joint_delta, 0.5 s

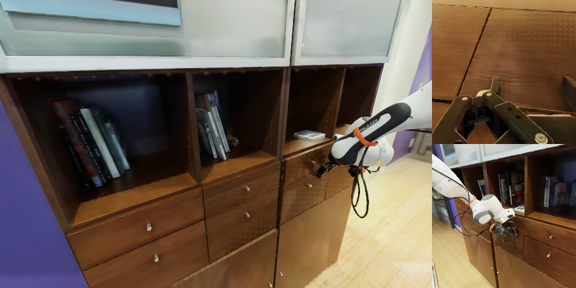R joints -7 9 -2 -136 13 173 -31, 611 -108 -159, 48 -4 -88, -15 98 -12, 72. Camera 55 626 309, 89 -29 -34, -33 -94 -6

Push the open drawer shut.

R484376493375521502455515
